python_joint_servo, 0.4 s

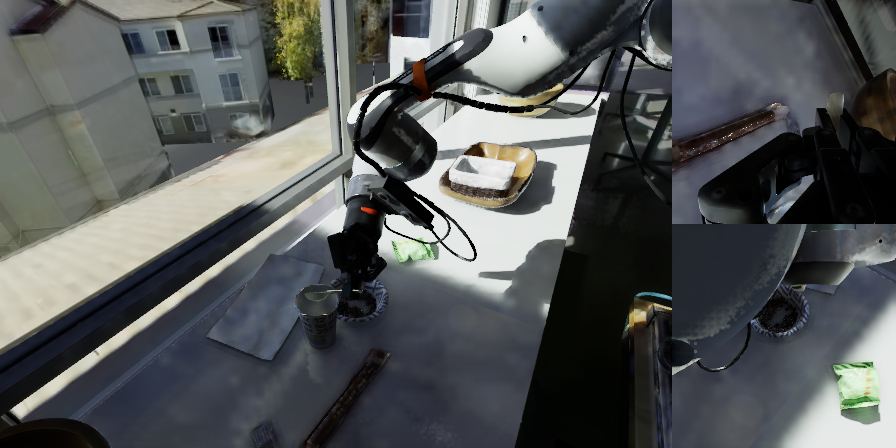R joints -23 34 27 -102 46 102 -4, 556 220 194, -32 85 -42, 46 53 72, 11. Camera 317 556 613, 50 -66 -56, -82 -57 -7
arm.servo_j([-0.403, 0.590, 0.472, -1.780, 0.801, 1.776, -0.066])
arm.gripper.move(0.011)

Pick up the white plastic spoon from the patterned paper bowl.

arm.servo_j([-0.398, 0.613, 0.469, -1.757, 0.792, 1.766, -0.047])
arm.gripper.move(0.000)
